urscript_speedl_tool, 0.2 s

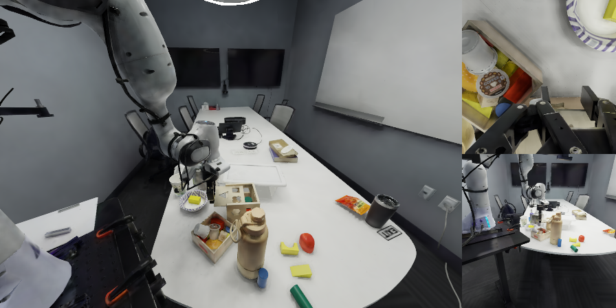R -89 474 497, 0 100 -1, -4 1 100, 42. Camera 597, 0 45 89, 100 1 0

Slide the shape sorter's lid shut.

speedl(in_tool([-0.062, 0.000, 0.003, 0.00, 0.00, 0.00]), a=5)
rq_move(133)
